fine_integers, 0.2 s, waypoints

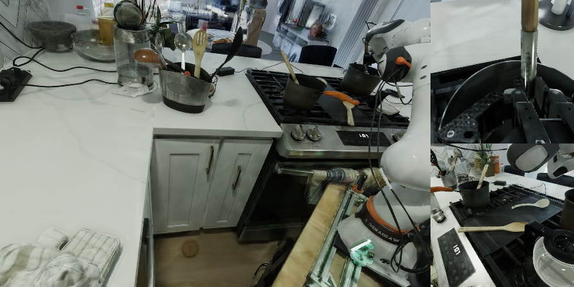R 307 -880 188, 39 -70 -59, -85 -53 6, 15. Camera 221 625 449, 43 -65 -63, -75 -64 15
30701,-88031,18796,21506,-11522,10395,1541

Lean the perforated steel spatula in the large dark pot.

30665,-88635,16464,21212,-11438,10537,19
